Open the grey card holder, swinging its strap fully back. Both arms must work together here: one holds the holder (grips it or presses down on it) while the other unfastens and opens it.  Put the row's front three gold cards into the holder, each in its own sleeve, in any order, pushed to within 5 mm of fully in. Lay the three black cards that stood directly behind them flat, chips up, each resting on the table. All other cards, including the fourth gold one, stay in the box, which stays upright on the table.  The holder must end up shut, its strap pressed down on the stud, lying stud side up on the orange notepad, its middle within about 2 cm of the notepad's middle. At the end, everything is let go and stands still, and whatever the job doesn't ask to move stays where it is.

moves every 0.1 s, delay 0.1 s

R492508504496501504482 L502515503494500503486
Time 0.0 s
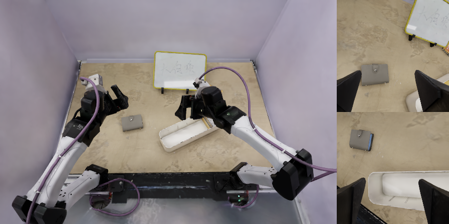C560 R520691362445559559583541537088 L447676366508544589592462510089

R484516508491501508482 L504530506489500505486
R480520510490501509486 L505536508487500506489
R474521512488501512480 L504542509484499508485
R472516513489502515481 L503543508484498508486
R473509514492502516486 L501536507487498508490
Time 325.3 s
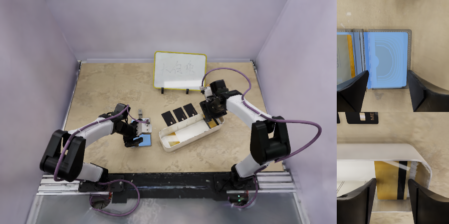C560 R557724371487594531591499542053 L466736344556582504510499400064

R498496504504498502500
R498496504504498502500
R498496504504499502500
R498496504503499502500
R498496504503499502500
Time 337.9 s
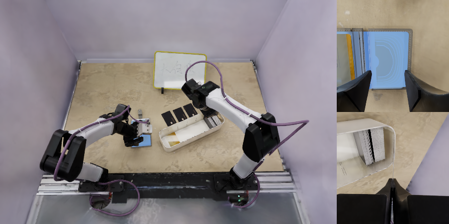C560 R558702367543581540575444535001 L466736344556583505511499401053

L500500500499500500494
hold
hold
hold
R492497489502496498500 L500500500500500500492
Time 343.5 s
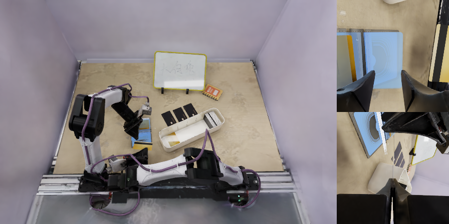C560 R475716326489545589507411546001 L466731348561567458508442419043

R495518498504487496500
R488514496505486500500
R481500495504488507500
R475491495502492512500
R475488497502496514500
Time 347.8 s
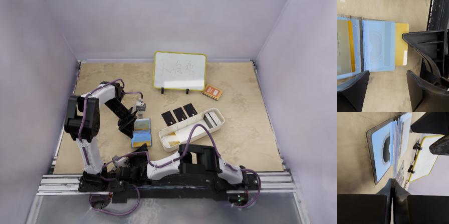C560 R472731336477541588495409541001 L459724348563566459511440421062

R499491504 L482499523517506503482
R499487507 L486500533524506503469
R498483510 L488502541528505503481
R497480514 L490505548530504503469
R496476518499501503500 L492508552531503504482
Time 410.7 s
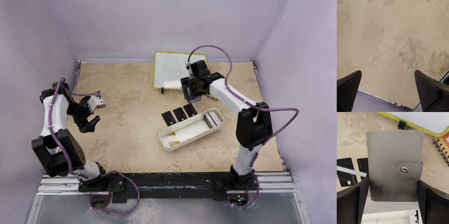C560 R533709397482583552595502530075 L413708354537591519550498413088

R503497509503503499490
R501497507
R500498505
R498498503
R498499502
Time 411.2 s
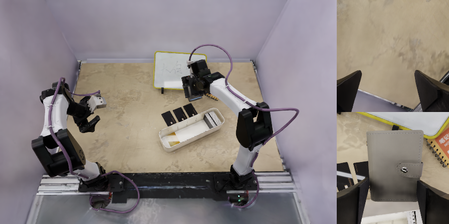C560 R534708400485582556596500527075 L413708354537591519550498413088

R498502501
R499503500
R499503499
hold
hold
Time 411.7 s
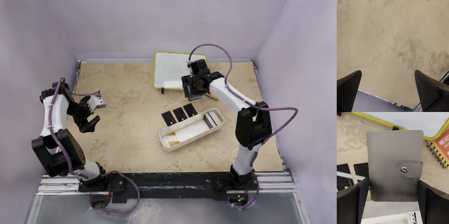C560 R534708400485582555596500527075 L413708354537591519550498413088

hold
R509496488500502501490
R519492477500504501490
R521492475500505501490
R533491474500506500490
R539490479501507500490
R537498481500507499490
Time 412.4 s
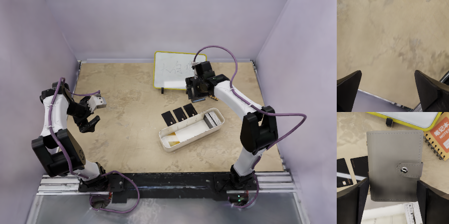C560 R541706395487581557598501522075 L413708354537591519550498413088

R540505488499507499490
R540508496499506499490
R534508499500504500490
R535511505500504500490
R531514509500503500490
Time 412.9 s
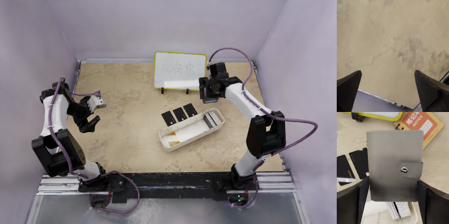C560 R555708396494582557600500510075 L413708354537591519550498413088

R523512509
R522520515499502500490
R521527520498503500490
R516526518
R514522524499502500490
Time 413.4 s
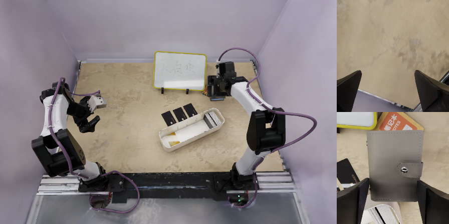C560 R567715402500583556600500501075 L413708354537591519550498413088

R510514527502502501490
R508510531503502501490
R505508522
R503509517501501501490
R501508514501501501490
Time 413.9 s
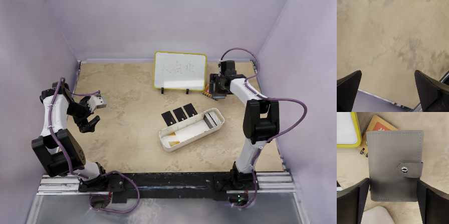C560 R570720410502582557600500497075 L413708354537591519550498413088

R500507515
R501507513501502501490
R502507511
R502505509
R502505510501502500490
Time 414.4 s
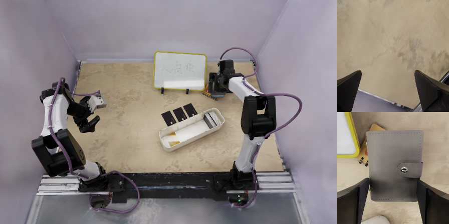C560 R570723415502582557600500496075 L413708354537591519550498413088

R502505509
R503505508501503500490
R503503506
R503501503
R503500503
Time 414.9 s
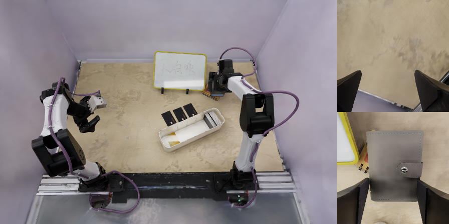C560 R570725417503582557600501494075 L413708354537591519550498413088

R503500502
R503500502
R503500501
R502500501
hold
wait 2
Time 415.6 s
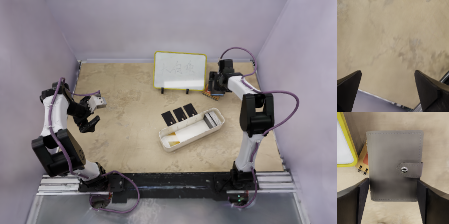C560 R571725418504582558600500493075 L413708354537591519550498413088

hold
R495504500
R490508501
R488512501
R488515500
R487514498
R488513497
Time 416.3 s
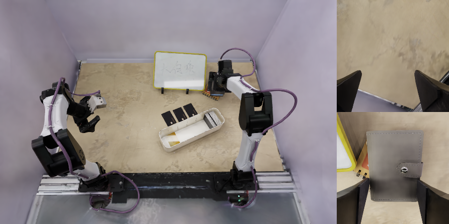C560 R570727419505581558600500491075 L413708354537591519550498413088

R491514495
R494517493
R494519491497498500490
R495521490496498499490
R495519489496498499490
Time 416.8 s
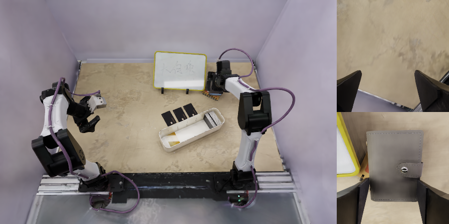C560 R569728421505580560600501491075 L413708354537591519550498413088

R494517489496498499490
R495514489496498499490
R495513489496498500490
R495513489496498500490
R494512489496498500490
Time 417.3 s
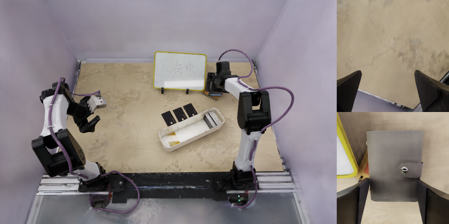C560 R569730421505580560600501491075 L413708354537591519550498413088

R495511489497498500490
R495508492
R496504496
R498501498
R498501498
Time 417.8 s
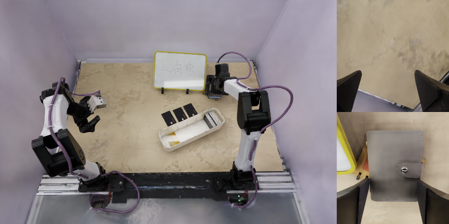C560 R568733419505581558600500492075 L413708354537591519550498413088

R498501498
R499500498499500500514
R500500499499499500514
R500500499499500500512
hold
hold
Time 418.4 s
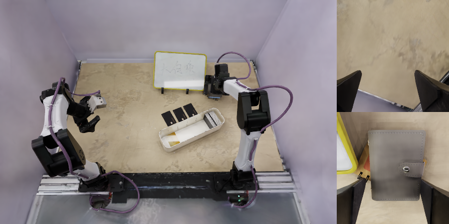C560 R568733418504581558600500492088 L413708354537591519550498413088

hold
R502496499
R501493498
R501485496
R501477493
R501462489
R501446487
R500432485503500500500
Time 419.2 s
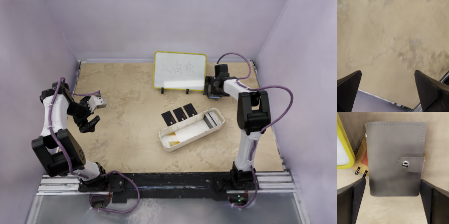C560 R568732415505584554600499492088 L413708354537591519550498413088

R500426484504500501500
R500434483504500500500
R501446481
R501465485
R502476490
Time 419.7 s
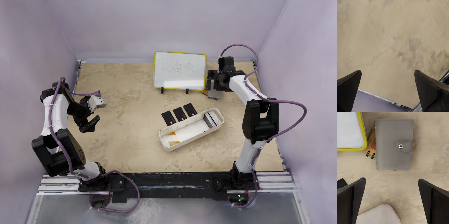C560 R568714410504582557600500493088 L413708354537591519550498413088

R502481496
R502482499
R502481501
R502480501503501500500
R502481502503501500500
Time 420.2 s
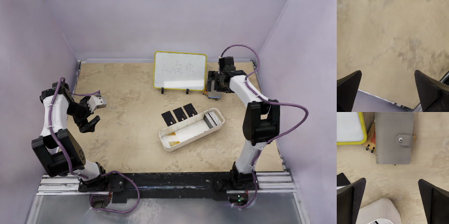C560 R568713408504583555600500493088 L413708354537591519550498413088

R502484501503501500500
R502490501
R502498500
R502503500
R501504500
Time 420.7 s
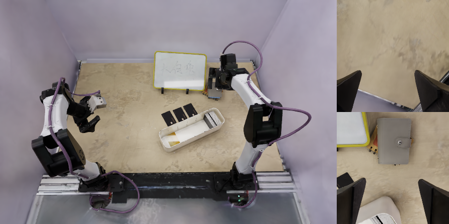C560 R568708409504582558600500493088 L413708354537591519550498413088

R501504500
R501504501
R501504501
R500504501
R500503501
R500504500
R500503500
R500503500
R500503500
R500503500
R500503500
R500503500
R500503500
R500503500
R500503500
R500503500
R500502500
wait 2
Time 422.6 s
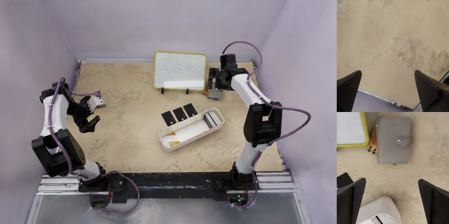C560 R568708409504582557600500492088 L413708354537591519550498413088

hold
hold
hold
hold
hold
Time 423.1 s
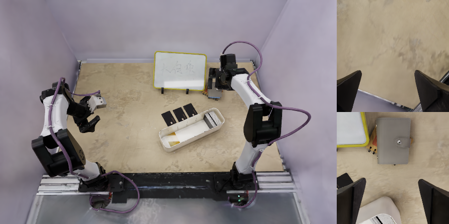C560 R568708409504582558600500492088 L413708354537591519550498413088

done
